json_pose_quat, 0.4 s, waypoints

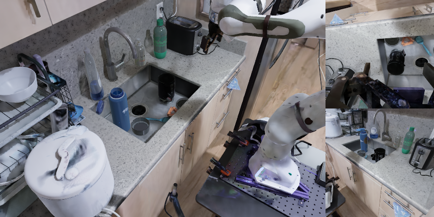R 404 -144 514, 17 -26 -95, 21 95 -22, 88. Camera 49 772 1095, 39 -58 -71, -83 -56 0
{"arm": {"position": [0.404, -0.144, 0.514], "rotation": [0.096, 0.094, 0.983, -0.123], "gripper": 0.088}}

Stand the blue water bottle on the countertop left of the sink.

{"arm": {"position": [0.545, -0.022, 0.455], "rotation": [0.172, 0.019, 0.983, -0.056]}}
